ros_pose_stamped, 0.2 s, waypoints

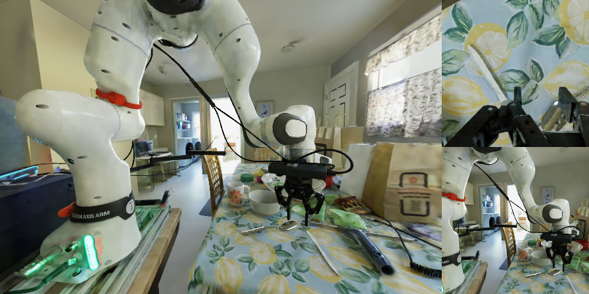R 531 25 80, -8 -11 -99, -73 68 -1, 46. Camera 278 -375 347, 6 99 -9, 100 -6 -3
pose: {position: {x: 0.5310, y: 0.0251, z: 0.0798}, orientation: {x: 0.399, y: -0.915, z: 0.033, w: 0.059}}
gripper: {position: 0.0456}

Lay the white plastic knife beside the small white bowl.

pose: {position: {x: 0.5609, y: 0.0152, z: 0.0677}, orientation: {x: 0.526, y: -0.848, z: 0.028, w: 0.051}}
gripper: {position: 0.0450}
